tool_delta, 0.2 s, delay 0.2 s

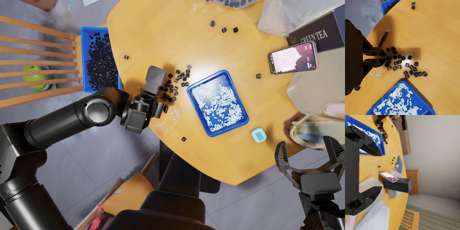R 240 496 -146, -21 31 93, 98 1 22, 94. L -182 666 -97, 0 100 0, 94 0 -33, 1. Camera 695, -20 96 -22, 98 20 0

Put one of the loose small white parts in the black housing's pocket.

L499501501500500500499
